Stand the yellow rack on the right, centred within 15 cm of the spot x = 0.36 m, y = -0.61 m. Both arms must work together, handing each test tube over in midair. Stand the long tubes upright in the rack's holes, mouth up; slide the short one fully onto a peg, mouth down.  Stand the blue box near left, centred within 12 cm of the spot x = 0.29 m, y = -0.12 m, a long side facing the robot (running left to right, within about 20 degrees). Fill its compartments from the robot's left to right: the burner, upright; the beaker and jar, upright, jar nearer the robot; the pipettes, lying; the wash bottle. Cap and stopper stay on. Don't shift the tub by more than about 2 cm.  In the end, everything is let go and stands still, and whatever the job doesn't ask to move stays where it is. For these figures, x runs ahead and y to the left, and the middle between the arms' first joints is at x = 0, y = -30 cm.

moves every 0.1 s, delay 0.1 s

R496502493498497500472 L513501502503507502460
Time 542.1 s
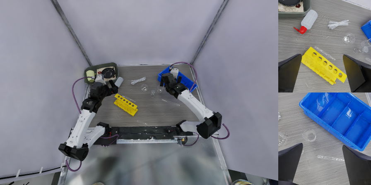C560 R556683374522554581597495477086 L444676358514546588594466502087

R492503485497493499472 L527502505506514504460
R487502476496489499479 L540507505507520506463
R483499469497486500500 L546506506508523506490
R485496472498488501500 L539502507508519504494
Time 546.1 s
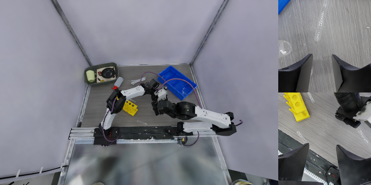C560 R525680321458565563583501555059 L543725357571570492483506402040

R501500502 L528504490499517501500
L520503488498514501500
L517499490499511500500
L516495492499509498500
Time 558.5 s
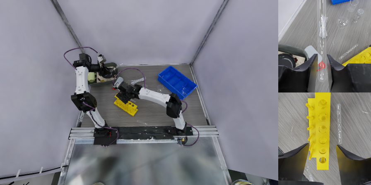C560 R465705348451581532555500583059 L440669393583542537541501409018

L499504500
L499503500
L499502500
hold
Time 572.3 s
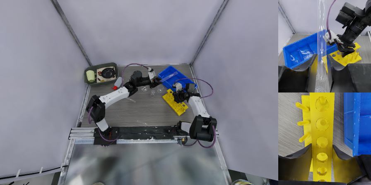C560 R576721355470582548582497557038 L539664363598502519519513403018

R495504499499498503490
R497502500
hold
hold
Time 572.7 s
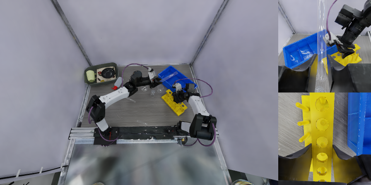C560 R574723355466582546581501558038 L539664363598502519519513403018

hold
R499500500500499500518
R499500500500499500518
R499500500500499500517
hold
R502501497
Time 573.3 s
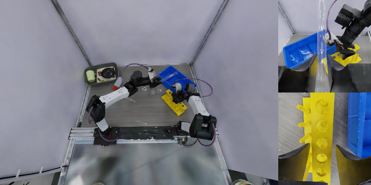C560 R574722355465581547581500559055 L539664363598502519519513403018

R502501497
R502501497
R496489488494502503500
R492477478489503506500
R488456472489506512500
R485436472492510517500
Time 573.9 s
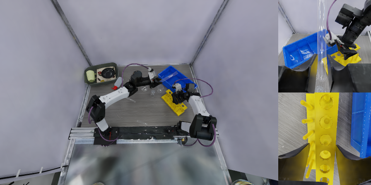C560 R573720353464583543581505559055 L539664363598502519519513403018

R481430466493514522500
R477433458490516525500
R473437454487517526500
R470438454485518527500
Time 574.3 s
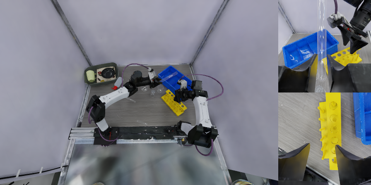C560 R570700346457577547585518549055 L539664363598503519519513403018

R467436460486517527500
R465434465487517526500
R467434482487517526500
R470435497488517526500
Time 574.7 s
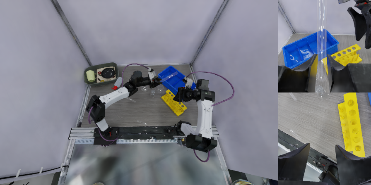C560 R564681338449570550586538534055 L539664363598503519519513403018

R474438516488518527500
R479441530488518527500
R484446543488518525500
R487447550491517523500
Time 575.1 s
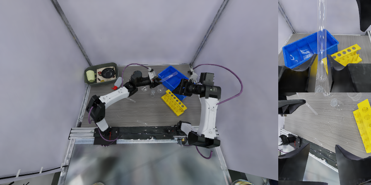C560 R558662343443562554580558517055 L539664363598503519519513403018

R489452547495514518500
R491458542498511515500
R493468525501507510500
R495478514502505506500
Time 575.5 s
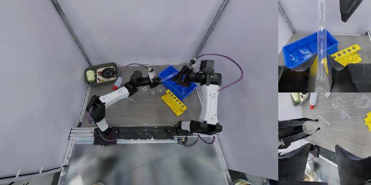C560 R557652358441558557570571501055 L539664363598503519519513403018

R496487506502502504500
R496489503502501502500
R497489503503501502500
R497489503503500501500
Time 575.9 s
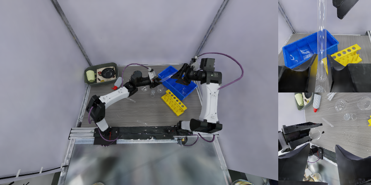C560 R556650359441556558568573498055 L539664363598503519519513403018

R498490503503500501500
R499493503
R499498502
hold
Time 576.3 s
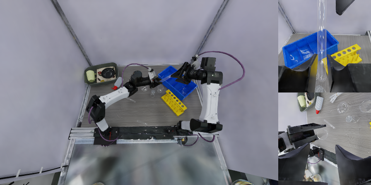C560 R556647360441554560567574500055 L539664363598503519519513403018

hold
hold
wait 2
R496504508501501500490
R493507515502502500490
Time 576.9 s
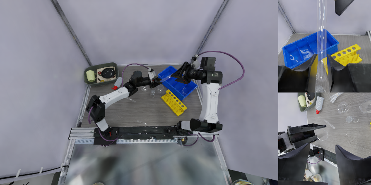C560 R555647360440554560567574500054 L539664363598503519519513403018

R491509520502502500493
R495512519501504499500
R498512516500505498500
R499514513499504498500
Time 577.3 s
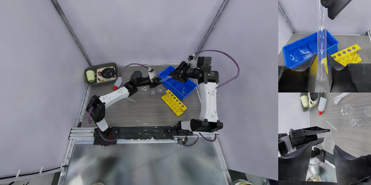C560 R551648364438551560566575504046 L539664363598503519519513403018

R499515509498503498500
R500516508497503498500
R500516507497503497500
R499517507497503497500
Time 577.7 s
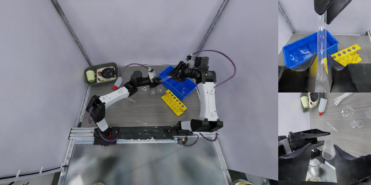C560 R549649365438551560565576504046 L539664363598503519519513403018

R500517507497503497500
R502515506497503498500
R504512505497503498500
R505510505498503498500
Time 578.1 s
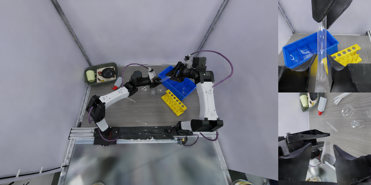C560 R548651366437551559565576504046 L539664363598503519519513403018

R505511504498503497500
R505510504498503497500
R504509503498503498500
R503506502499502498500
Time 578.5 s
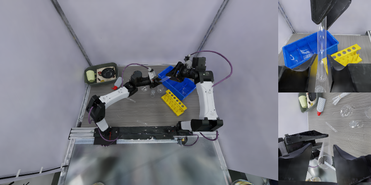C560 R548653367439553559566575502046 L539664363598503519519513403018

R502504501
hold
hold
hold
